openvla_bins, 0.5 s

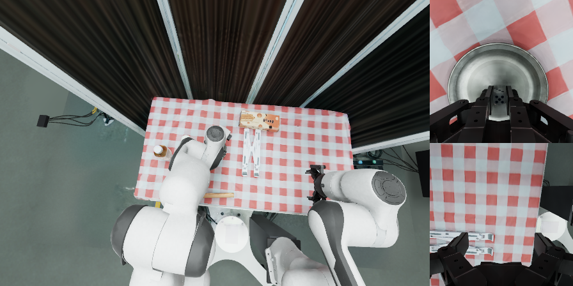R 365 163 702, -1 21 98, -3 98 -21, 85. L 1 36 1013, 0 22 98, 82 56 -12, 16. Camera 1025, 1 -22 -98

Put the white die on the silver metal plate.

128 128 128 128 128 128 255 127 128 128 128 127 128 169
